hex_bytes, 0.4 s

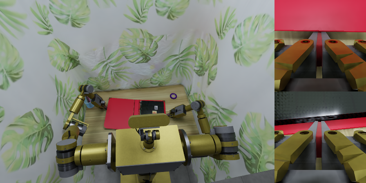R 241 1284 617, -62 78 10, 16 0 99, 0. L -335 1288 705, 37 93 -1, -4 1 -100, 0. Camera 1306, -2 82 57, 100 3 0

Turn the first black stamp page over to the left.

8267FF813800800800FFF800800800800800800FFF
